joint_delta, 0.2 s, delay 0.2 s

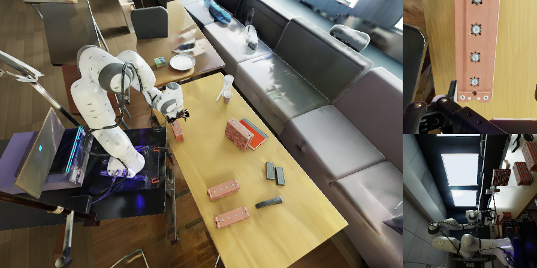R joints 40 8 1 -155 -2 162 114, 301 270 154, -1 1 -100, 95 30 -1, 89. Camera 379 -481 1173, 6 53 -84, 100 -10 1

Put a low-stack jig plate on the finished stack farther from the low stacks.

R538517504498479519583499
